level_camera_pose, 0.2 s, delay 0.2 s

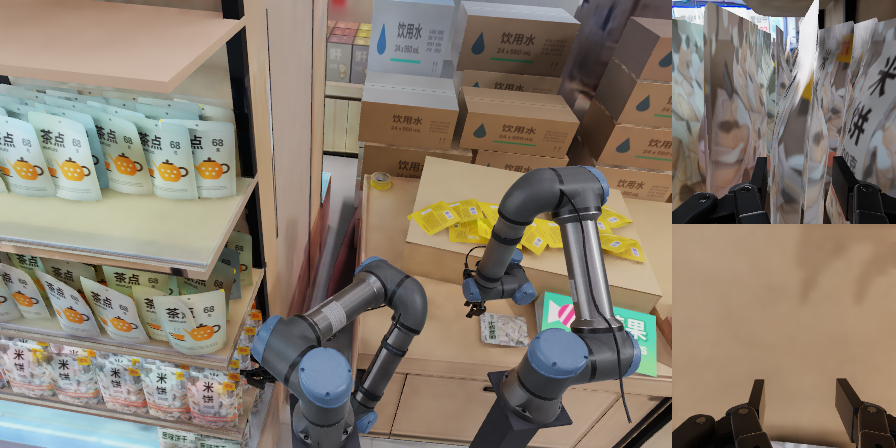R 565 1260 1042, -23 97 2, 10 1 99, 49. L -237 1202 747, -99 7 12, 12 5 99, 46. Camera 1165, 3 64 77, 100 -5 0
R641815510477597502510501599049 L441800437401507512512505599046

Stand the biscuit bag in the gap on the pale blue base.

R641815510477597502510500599050 L461788435401507512512504599060
